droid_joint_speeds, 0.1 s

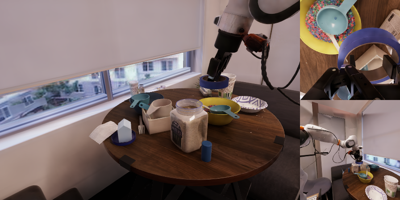R joints 2 -7 3 -114 -1 124 -1, 593 47 202, 29 2 -96, -12 99 -2, 49. Camera 303 626 393, 68 -63 -38, -70 -71 -7

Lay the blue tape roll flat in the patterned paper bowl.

[-0.10, -0.09, -0.14, -0.19, 0.03, 0.11, -0.13, 0.22]
